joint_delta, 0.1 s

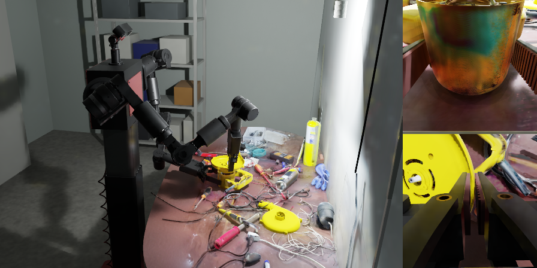R joints -49 76 91 -87 50 113 27, 474 -116 137, -7 32 -94, 21 -92 -33, 5. L joints 67 113 -24 -52 74 69 -112, 439 -34 37, 94 -27 -21, -28 -96 0, 78. Camera 516 -1773 904, -10 93 -34, 99 11 0

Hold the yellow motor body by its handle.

R489497500493501495495495 L500500500500500500500493
